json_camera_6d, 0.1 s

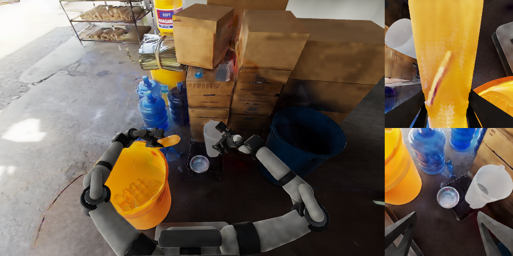R 140 73 908, -50 9 86, 66 -60 45, 84. L -156 83 955, 72 40 56, -15 89 -44, 42. Camera 1414, -1 -67 -74
{"right": {"position": [0.140, 0.073, 0.908], "rotation": [-0.559, -0.792, -0.245, 0.660, -0.604, 0.447], "gripper": 0.084}, "left": {"position": [-0.156, 0.083, 0.955], "rotation": [0.676, -0.231, -0.700, -0.150, 0.887, -0.437], "gripper": 0.042}}

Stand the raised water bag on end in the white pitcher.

{"right": {"position": [0.134, 0.035, 0.892], "rotation": [-0.491, -0.825, -0.278, 0.702, -0.564, 0.434], "gripper": 0.084}, "left": {"position": [-0.089, 0.065, 0.964], "rotation": [0.543, -0.398, -0.739, 0.034, 0.890, -0.454], "gripper": 0.000}}
